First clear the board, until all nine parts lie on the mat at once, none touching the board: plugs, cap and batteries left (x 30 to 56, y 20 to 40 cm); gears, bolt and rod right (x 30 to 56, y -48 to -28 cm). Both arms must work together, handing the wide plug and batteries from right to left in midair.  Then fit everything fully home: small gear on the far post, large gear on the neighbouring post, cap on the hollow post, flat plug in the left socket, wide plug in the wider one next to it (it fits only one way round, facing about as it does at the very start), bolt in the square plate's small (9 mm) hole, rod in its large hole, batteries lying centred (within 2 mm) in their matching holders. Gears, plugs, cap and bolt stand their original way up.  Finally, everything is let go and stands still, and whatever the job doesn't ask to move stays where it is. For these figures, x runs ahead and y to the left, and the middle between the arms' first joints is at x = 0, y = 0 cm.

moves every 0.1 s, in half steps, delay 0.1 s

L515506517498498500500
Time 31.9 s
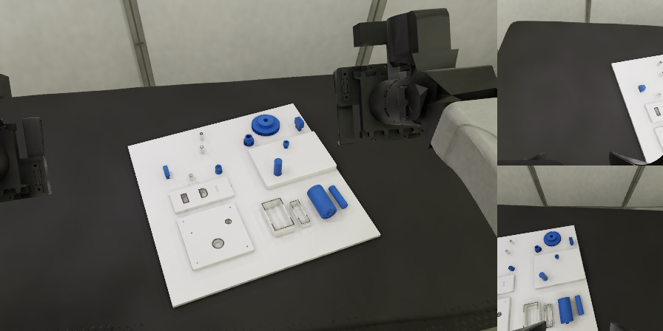C549 R542628375488566574599502515074 L418634353486571569598502518074

L530514534498496498500
L556536566494492496489
L572562585486486493489
L584582596480482493491
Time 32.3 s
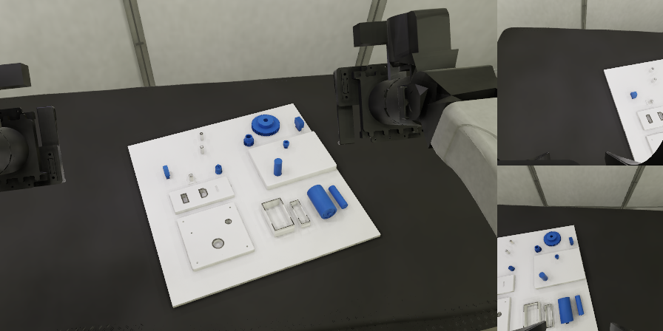C549 R542628375488566574599502515074 L424634360488570570599501517063

L585584600481478491494
L585576604487474491491
L587572608489474491494
L584588596484476493490
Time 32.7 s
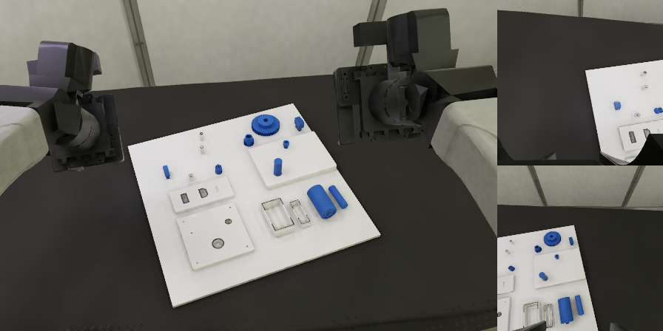C549 R542628375488566574599502515074 L440646378487577563598499522048

L581604580478476495495
L567610553472478496493
L557604540474480498500
L544576531482484499500
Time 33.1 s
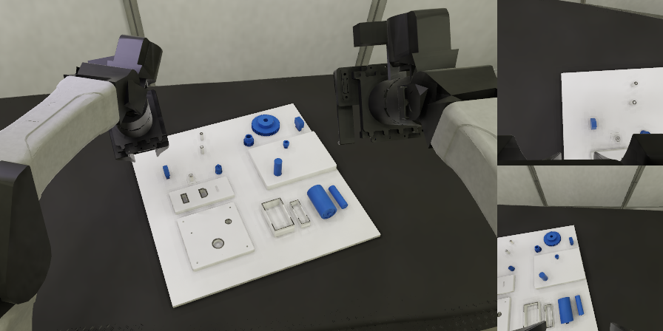C549 R542628375488566574599502515074 L453659391484583553595499530035

L534556528488488499500
L519538515492492499500
L510532505494494500500
L502532494492496501500
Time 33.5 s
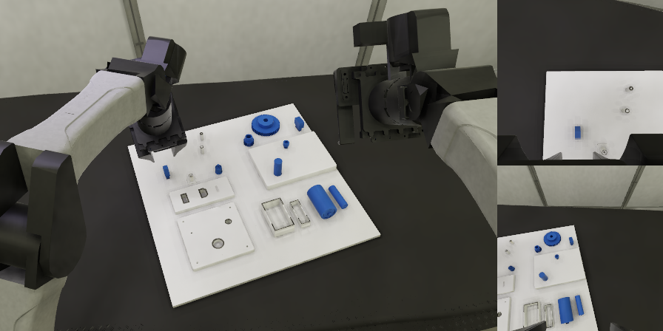C549 R542628375488566574599502515074 L458664397483585550594498535036

L501534492490496503500
L501532492490498503500
L501534492490498503500
L503532490492498503500
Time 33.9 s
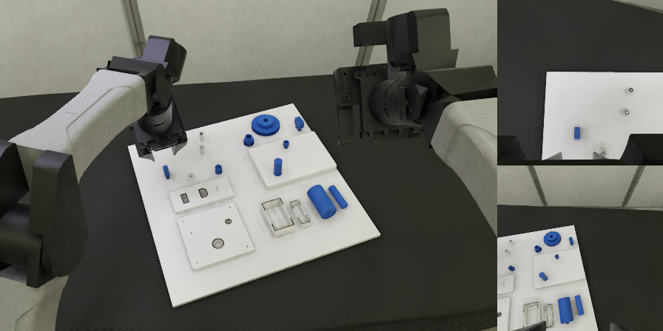C549 R542628375488566574599502515074 L459664397483585549593498536036

L502522494
L502508496
L500504496
L496502498
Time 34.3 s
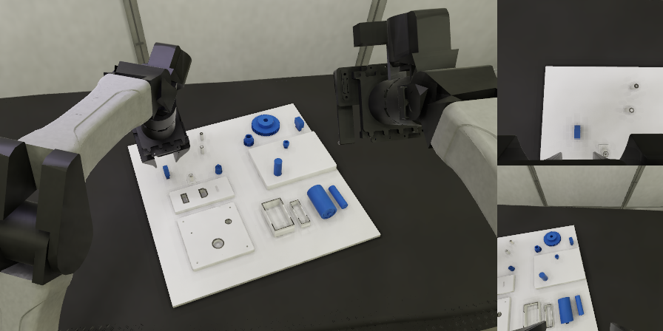C549 R542628375488566574599502515074 L459667396481587546593501537036

L498504498
L498502498
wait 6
L496512504
L493522508
L493532514498502500500
L493538518
L493530514
L491522515
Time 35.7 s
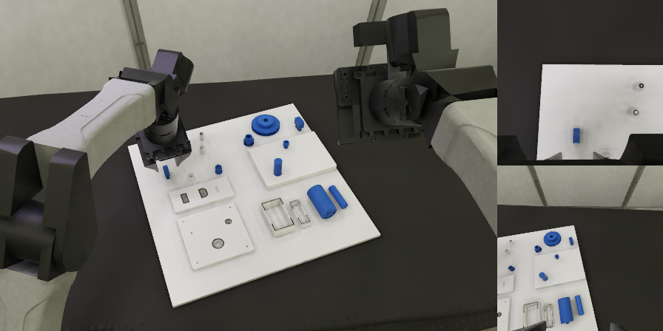C549 R542628375488566574599502515074 L459672397481587545593502537036

L491516515
L489518515
L489518513
L487516513500504498500
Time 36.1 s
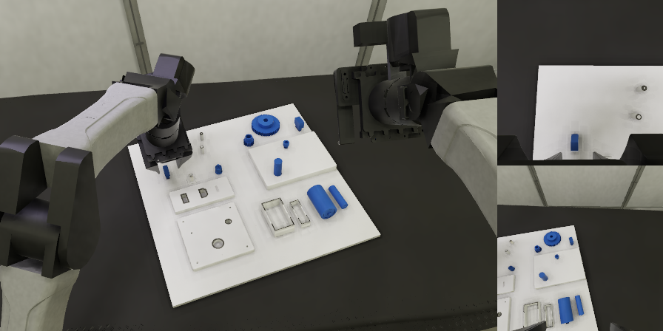C549 R542628375488566574599502515074 L459674398481587545593502536036

L489516513
L489518515
L489518513
L491514509
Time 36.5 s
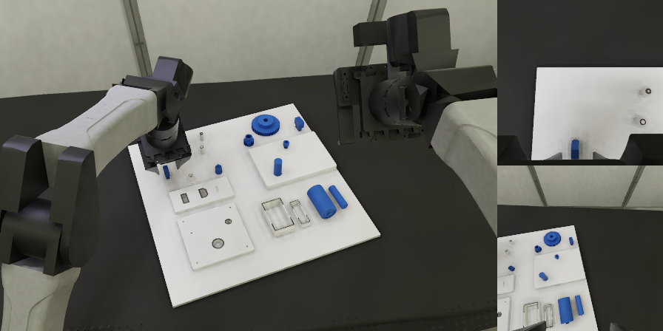C549 R542628375488566574599502515074 L458677400481587546593502536036

L491508509
L493502510
L493502510
L493502510
L493502510
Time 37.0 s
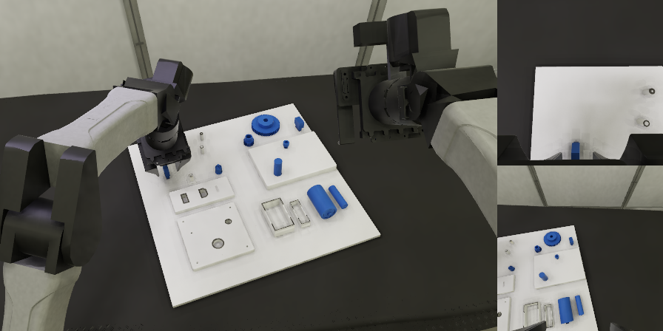C549 R542628375488566574599502515074 L458678400481587545593502536036

L494502506
L496502504
hold
hold
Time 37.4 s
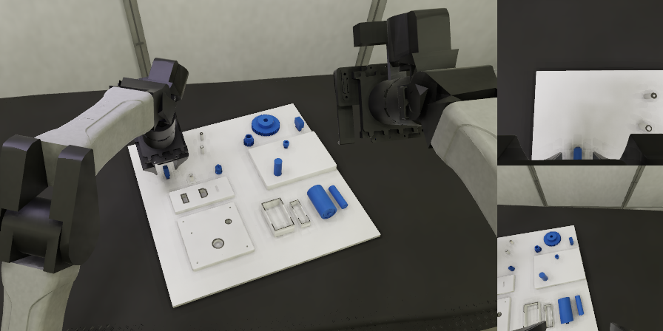C549 R542628375488566574599502515074 L457678401482587546594501535036

hold
L500500498498500500465
L500500498498500500465
L500500500500500500480
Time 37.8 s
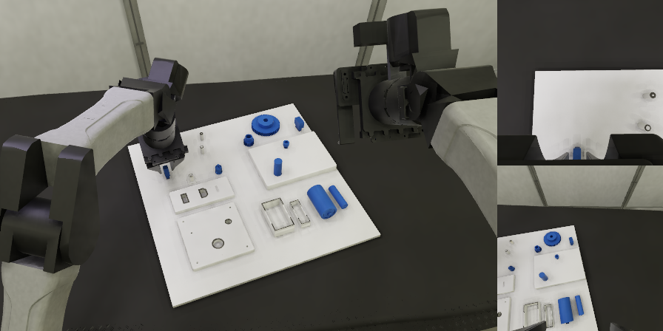C549 R542628375488566574599502515074 L457678401482587546594501535013

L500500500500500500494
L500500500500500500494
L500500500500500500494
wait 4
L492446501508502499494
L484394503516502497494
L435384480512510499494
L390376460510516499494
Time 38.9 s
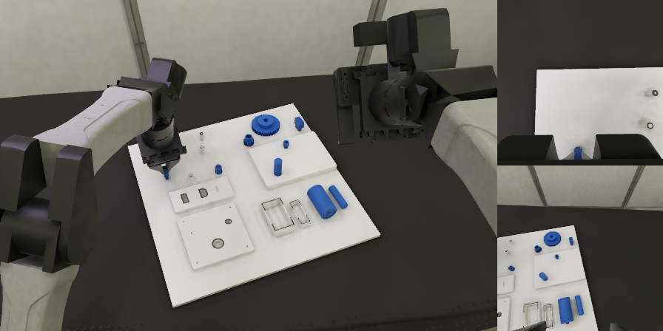C549 R542628375488566574599502515074 L456676400483588545594501533006

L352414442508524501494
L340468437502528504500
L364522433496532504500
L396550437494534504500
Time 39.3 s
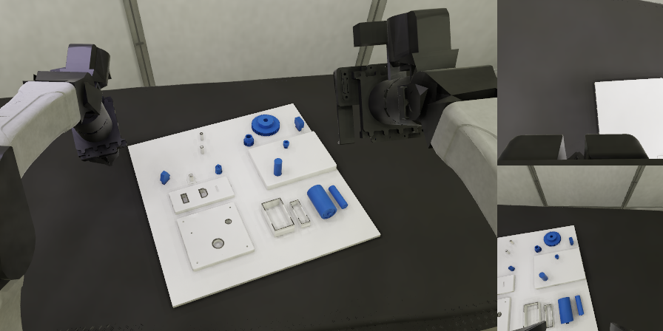C549 R542628375488566574599502515074 L430667393486586549596500529000

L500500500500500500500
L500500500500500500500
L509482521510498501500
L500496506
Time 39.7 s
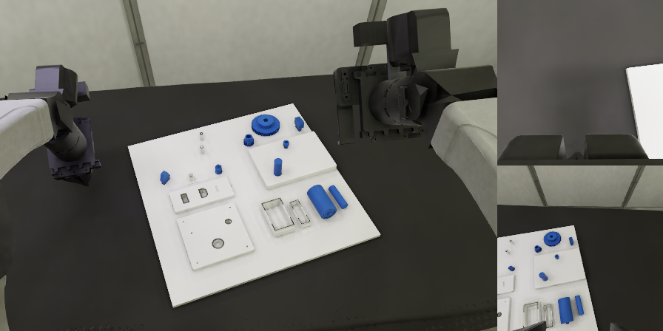C549 R542628375488566574599502515074 L422673389488588546597501524000

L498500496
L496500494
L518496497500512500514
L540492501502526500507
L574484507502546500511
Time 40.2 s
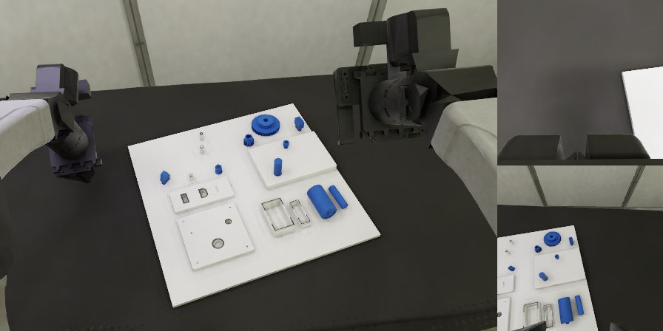C549 R542628375488566574599502515074 L423673390489587547598501522006

L599478513504562500500
L623474514504574500516
L627472515506578500507
L617472516506576500511
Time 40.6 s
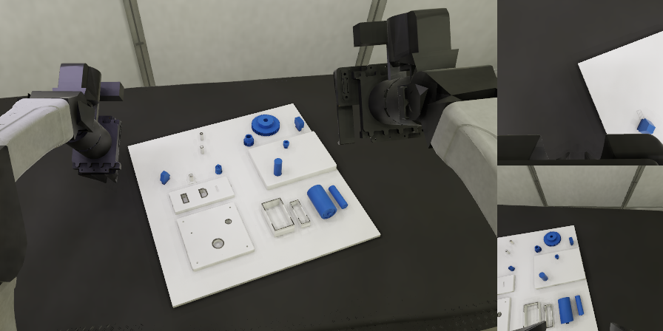C549 R542628375488566574599502515074 L436672390503588548600500494020

L607478511504572500505
L586482510502560500507
L571482511504548500500
L545480513506530498500
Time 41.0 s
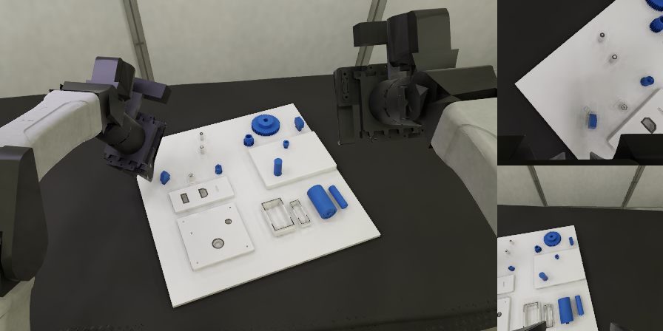C549 R542628375488566574599502515074 L451671390518588543592500462029

L529480512506518498500
L519482509504510498500
L516484507504506500500
L516486507504506500500
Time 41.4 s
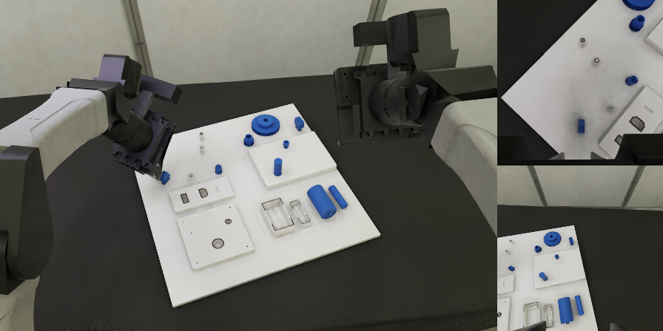C549 R542628375488566574599502515074 L453671391523588543589500454030

L516486507
L514486505
L510490503
L504496500
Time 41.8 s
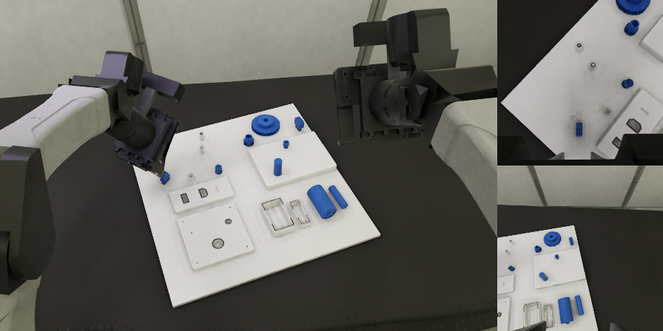C549 R542628375488566574599502515074 L455669392523587543588500452030

hold
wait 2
L503510508
L509522515500502500500
L511532519
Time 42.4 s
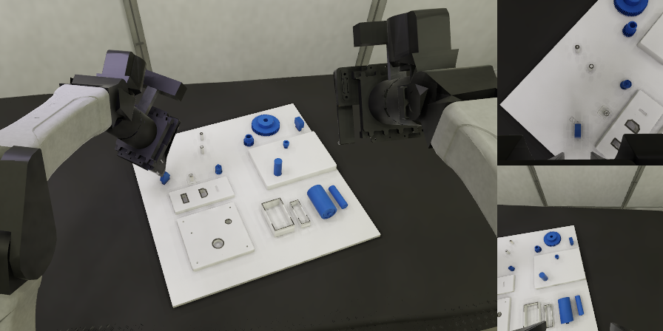C549 R542628375488566574599502515074 L455669392524587543588500452030

L511536517
L509528517502504500500
L507516517
L507512517
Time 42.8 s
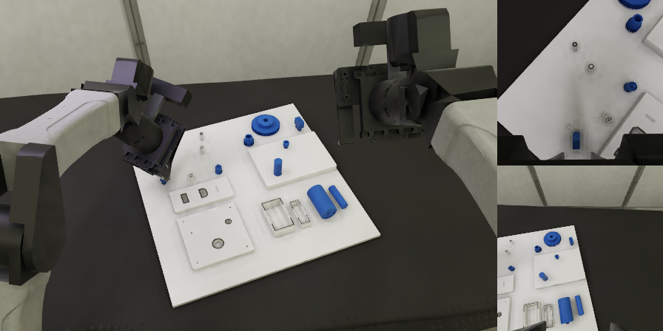C549 R542628375488566574599502515074 L457675394524588541587500450030

L507512517
L509516517
L507518515502502498500
L507514513
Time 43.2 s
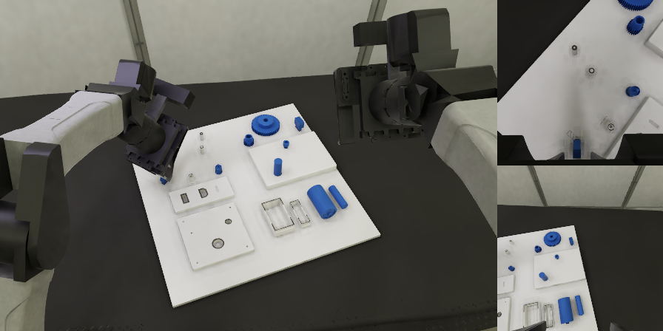C549 R542628375488566574599502515074 L457676396524587542586500450030

L503508510
L503502510
L503500510
L501502508
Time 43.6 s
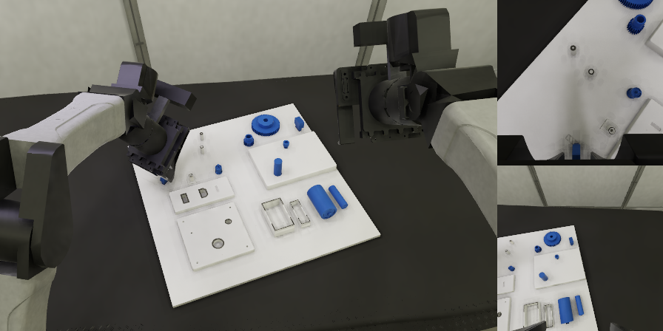C549 R542628375488566574599502515074 L458678396525587542586500449030

L502504506
L500504504
hold
hold
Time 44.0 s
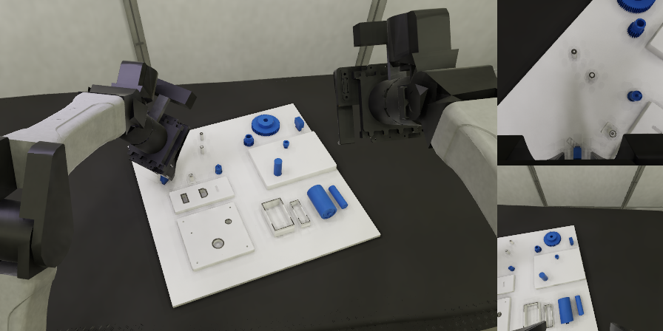C549 R542628375488566574599502515074 L458678397525587543586500449030

hold
hold
hold
L500500498500500500470
L500500498500500500470
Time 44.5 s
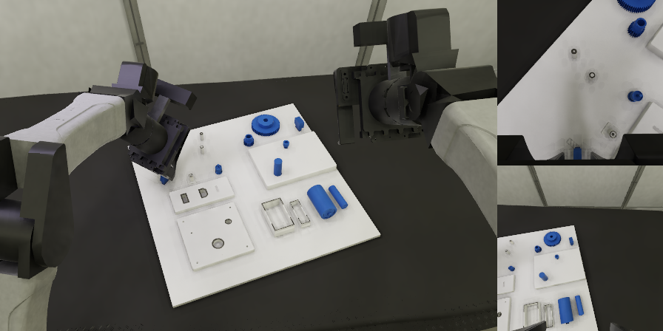C549 R542628375488566574599502515074 L458678397525587543586500449023

L500500498500500502484
L500500498498500502494
L500500498498500502494
L500500498500500500494
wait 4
L490454499506496500494
L480408503512492499494
L431396485510468499494
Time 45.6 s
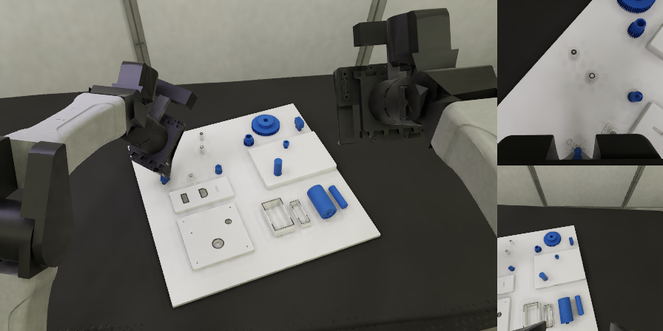C549 R542628375488566574599502515074 L458678397525587542586500449007

L385386478510446499494
L342418465508426499494
L315472449500414500494
L331530444494418500494
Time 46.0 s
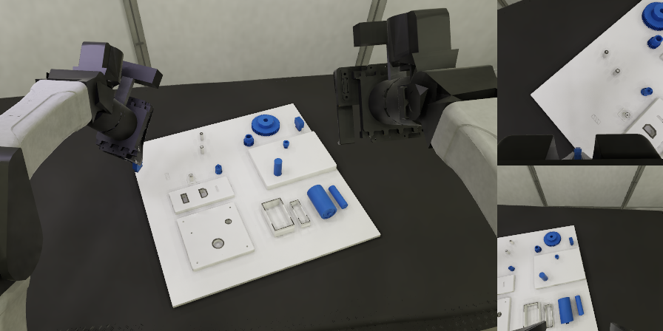C549 R542628375488566574599502515074 L443664394516585550595501469007

L357556446492426497494
L401552457496444498494
L430534469500458498494
L455516481504472500494
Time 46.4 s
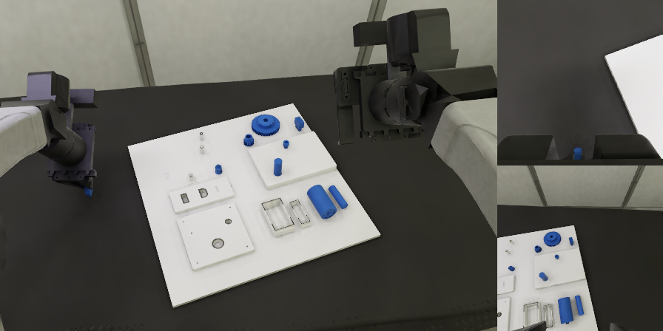C549 R542628375488566574599502515074 L422675387499588548600500502007

L467508486504478500494
L475508486504484500494
L479510489504486500494
L481506487502490500494
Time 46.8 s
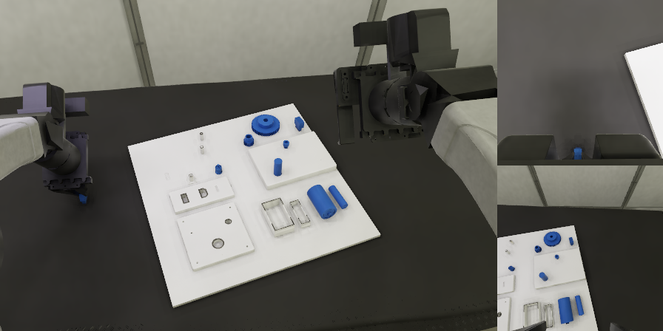C549 R542628375488566574599502515074 L419679386495587549600501509007

L483500487500490498494
L483498489500490498494
L483498489500490498494
L483498489500492500494
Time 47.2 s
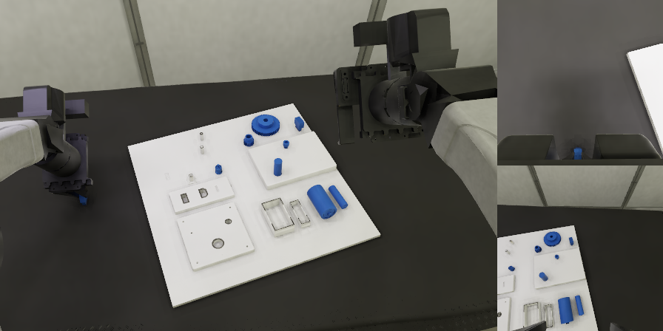C549 R542628375488566574599502515074 L419679386495587549600501510007

L483498489500492500494
L485498489500492500494
L487498489
L492498493
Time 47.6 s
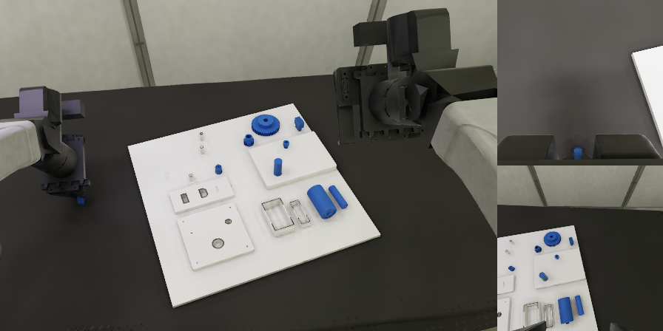C549 R542628375488566574599502515074 L418679385494587549599500512007

L496498496
hold
hold
hold
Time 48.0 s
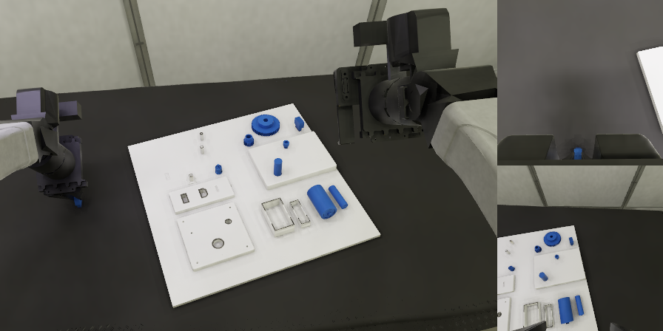C549 R542628375488566574599502515074 L417679385493587549599500514007

hold
L502496502502502500516
L502496502502502500516
L502496502500502500515
L502494504
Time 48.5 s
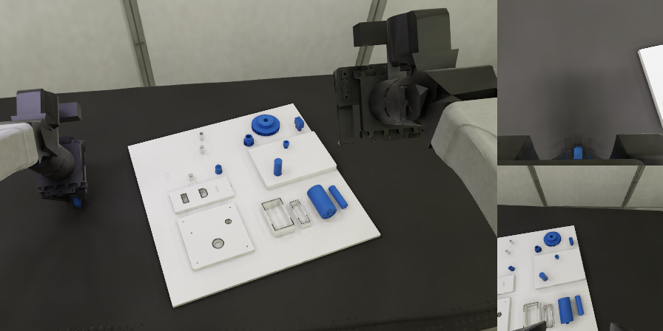C549 R542628375488566574599502515074 L417680384493587548599501514024

L502492506
L502492506
L501474508506502500500
L501454510510502501500
L501442510510500501500
L501436510510500501500
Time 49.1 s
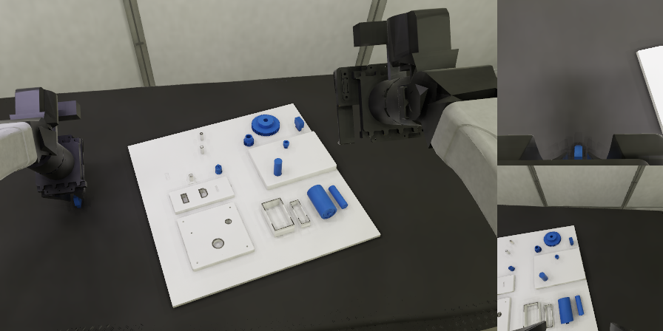C549 R542628375488566574599502515074 L417678384493587549599501514022

L507434517512502501500
L514428523514504501500
L566438533510516501500
L615450542508526499500
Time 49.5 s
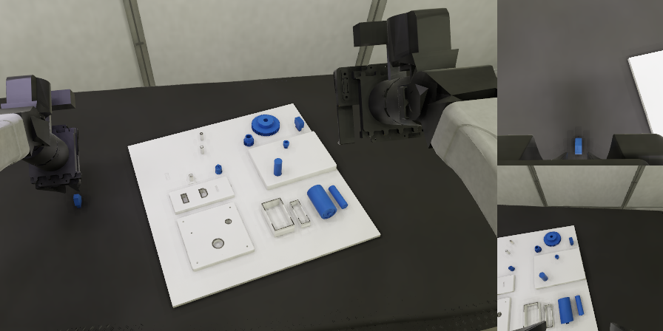C549 R542628375488566574599502515074 L417670384492586551599501514022

L659470547506536498500
L675488546506538498500
L669506544504536496506
L666522541500532498506
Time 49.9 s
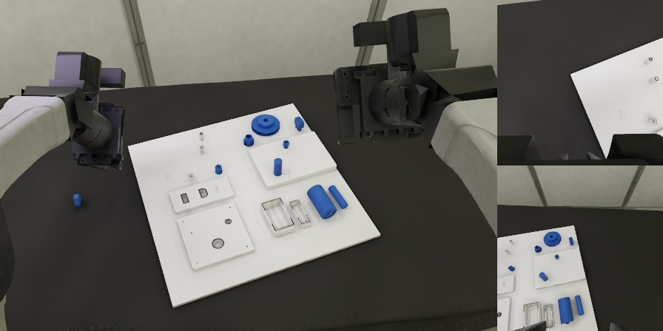C549 R542628375488566574599502515074 L440662390502582557600501494024

L660534537498532498506
L660538531498532498500
L641542524496528500500
L623546518494526500500
